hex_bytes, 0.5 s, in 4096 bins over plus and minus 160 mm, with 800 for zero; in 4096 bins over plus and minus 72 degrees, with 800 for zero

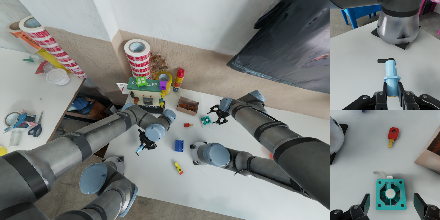R 408 705 231, -47 87 -16, -31 0 95, 76. L -95 702 23, -51 72 -48, -69 -1 72, 21. Camera 762, 7 92 38, 100 -7 0

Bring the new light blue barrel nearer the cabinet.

8008008008008008002157FF6287199F37ED631FFE
